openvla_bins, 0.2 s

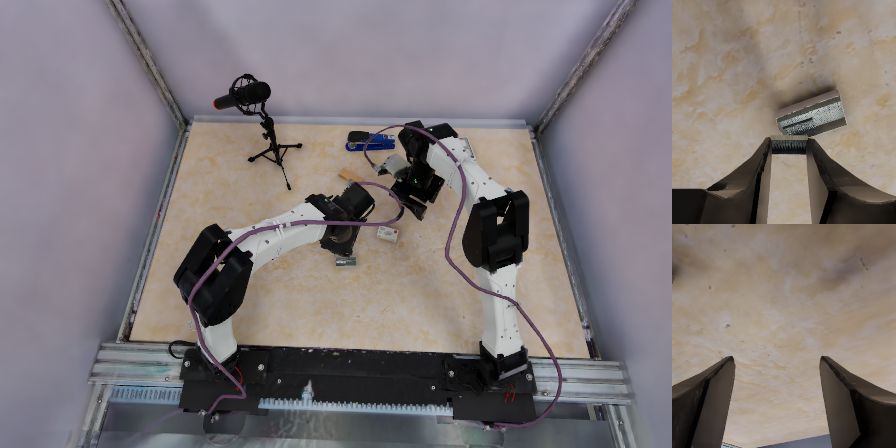R 236 -46 974, 1 46 89, 59 -72 37, 60. L 10 64 927, 14 18 97, 92 33 -20, 24. Camera 913, -1 -46 -89

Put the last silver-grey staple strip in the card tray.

128 128 128 128 128 128 176 138 135 127 128 115 102 53
